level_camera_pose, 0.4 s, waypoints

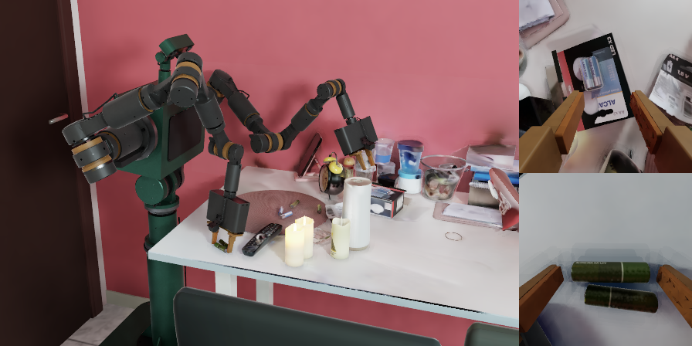R -111 797 1570, -16 98 -14, -66 0 75, 66. L 362 651 1869, 36 89 -26, -77 13 -63, 33. Camera 814, 0 34 94, 100 0 0
R472699643484598486434500575066 L590663717536589474423513437033

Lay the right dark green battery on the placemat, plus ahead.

R472699643484598486434500576042 L591664718536590474424512436032
